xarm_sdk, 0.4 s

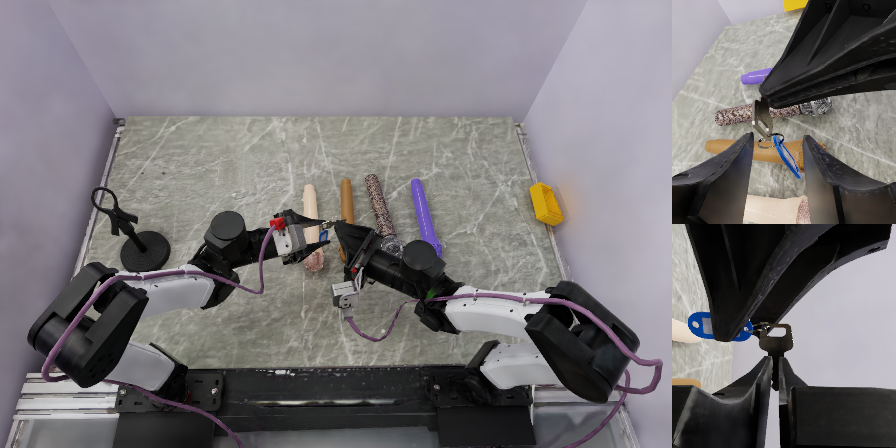R 262 -24 201, 49 87 -7, 8 3 100, 6. L 267 9 183, 30 -95 -3, -90 -27 -36, 37. Camera -181 9 964, 51 -3 -86, -2 -100 3
right.set_servo_cartesian([262.3, -23.8, 201.4, 93.8, -3.2, 150.5])
right.set_gripper_position(61)
left.set_servo_cartesian([267.0, 8.8, 183.1, -94.6, -69.1, -158.4])
left.set_gripper_position(360)

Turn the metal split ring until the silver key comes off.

right.set_servo_cartesian([261.5, -23.8, 199.5, 94.2, -3.3, 150.5])
right.set_gripper_position(0)
left.set_servo_cartesian([266.1, 12.1, 186.0, -91.9, -56.6, -159.6])
left.set_gripper_position(362)
